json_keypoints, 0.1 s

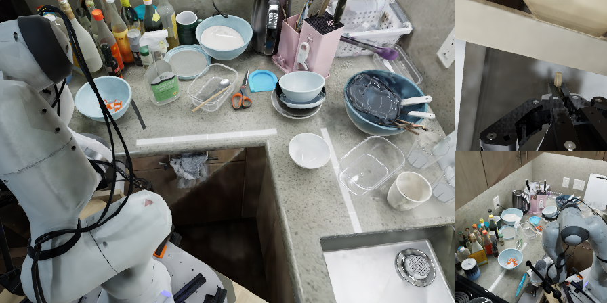R 161 374 -103, 1 9 -100, -80 60 5, 6. Camera -38 -272 880, 47 27 -84, 49 -87 0
{"arm": {"points": [159.7, 362.8, 16.0, 171.8, 366.1, -104.1, 150.8, 382.1, -102.9]}}

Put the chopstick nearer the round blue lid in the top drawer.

{"arm": {"points": [159.8, 361.7, 11.7, 169.1, 367.8, -108.2, 153.4, 380.2, -107.1]}}
